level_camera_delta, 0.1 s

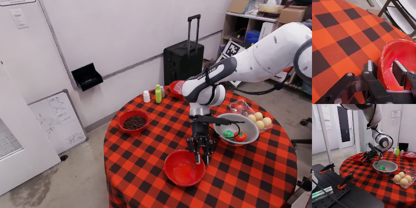R 151 658 446, -6 53 -85, -91 -38 -18, 32. Camera 709, -3 62 79, 100 5 0

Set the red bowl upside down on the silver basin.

R502496501500500500501
